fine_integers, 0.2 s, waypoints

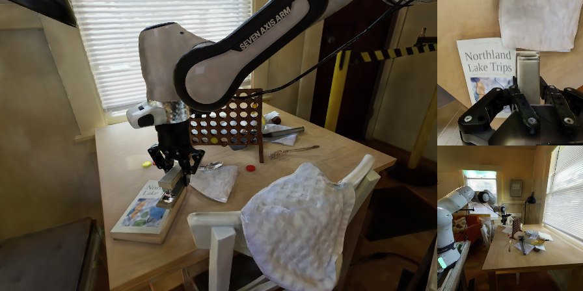R 586 479 94, 3 1 -100, -88 -48 -4, 36. Camera 167 734 441, 64 -61 -47, -71 -70 -6
58628,47853,9381,-26823,15837,-381,3565

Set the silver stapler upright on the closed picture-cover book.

60659,51797,8550,-27532,14652,-97,0
